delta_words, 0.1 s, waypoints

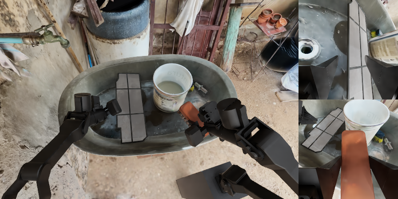R 174 553 229, -40 71 58, 82 0 57, 50. L -168 679 326, 45 67 60, 78 -62 10, 57. Camera 767, 0 87 49, 100 0 0

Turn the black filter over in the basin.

R right 1 up 1 away 1 tipaway 0 close 34 L right 9 down 10 away 1 tipaway 0 open 2
